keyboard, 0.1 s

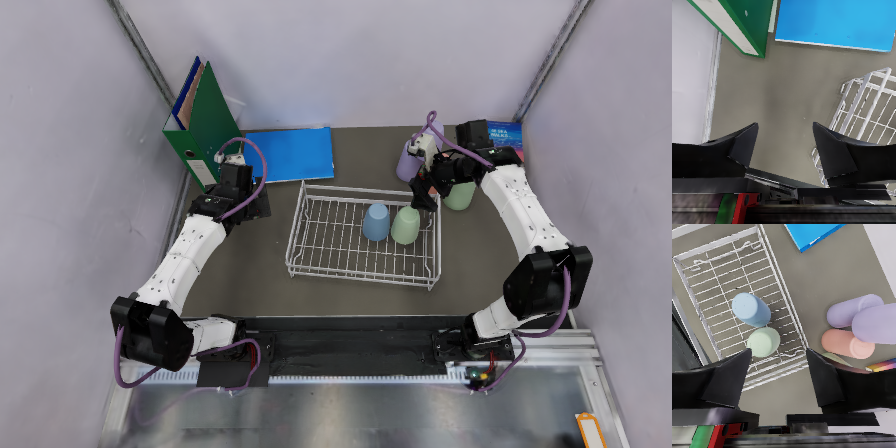R 188 733 509, -62 71 34, 48 0 88, 86. L -272 763 480, -21 73 65, 97 6 24, 86. Camera 944, -3 87 49, 100 4 0

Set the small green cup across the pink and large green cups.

R> a3 f2 s3
